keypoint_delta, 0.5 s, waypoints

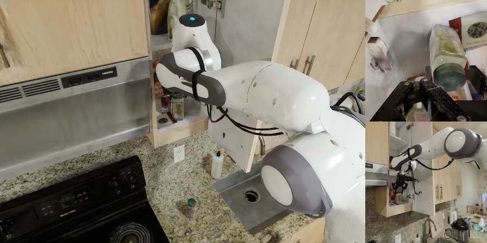R -18 517 835, -13 91 39, -95 0 -31, 55. Camera 1276, 0 61 79, 100 0 0

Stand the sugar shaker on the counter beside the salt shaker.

R500497501451498489544498520
